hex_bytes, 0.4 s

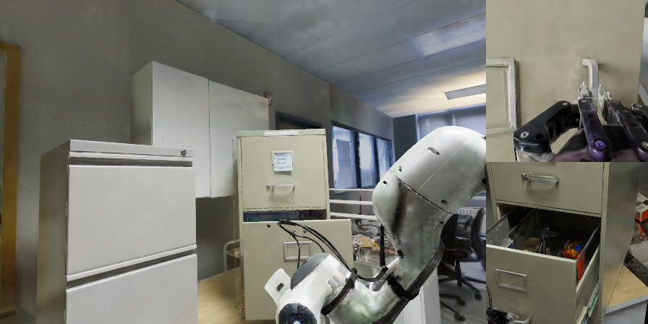R 165 353 786, 22 26 94, -1 97 -26, 12. Camera 572, 0 -7 100, 100 3 0

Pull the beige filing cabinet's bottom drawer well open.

85D87E636800800800FF4
